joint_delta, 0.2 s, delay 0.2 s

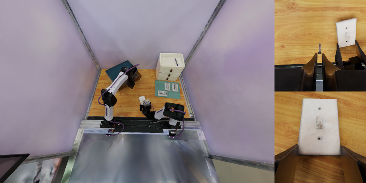R joints 73 99 22 45 53 26, 215 -40 27, 91 26 -32, 28 -96 1, 70. L joints -31 115 122 -84 -2 -33, 332 90 198, 20 -9 -98, 3 -99 10, 5. Camera -158 25 954, 50 1 -86, 2 -100 0

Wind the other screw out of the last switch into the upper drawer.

R500500500500500500486 L591524644432560819495
